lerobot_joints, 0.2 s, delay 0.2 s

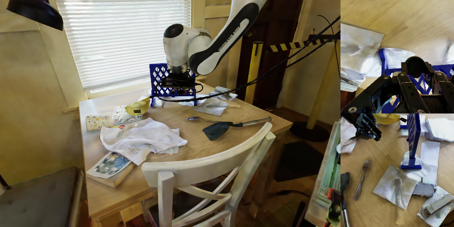R joints 29 33 -13 -102 -38 139 103, 694 118 143, 32 -43 -84, 83 56 2, 30. Camera 132 741 470, 64 -60 -48, -71 -70 -6
{"j1.pos": 28.5, "j2.pos": 33.0, "j3.pos": -13.2, "j4.pos": -101.7, "j5.pos": -38.2, "j6.pos": 138.5, "j7.pos": 103.4, "grip.pos": 34}

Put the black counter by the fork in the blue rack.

{"j1.pos": 41.0, "j2.pos": 28.3, "j3.pos": -25.0, "j4.pos": -107.8, "j5.pos": -64.1, "j6.pos": 133.1, "j7.pos": 122.8, "grip.pos": 0}
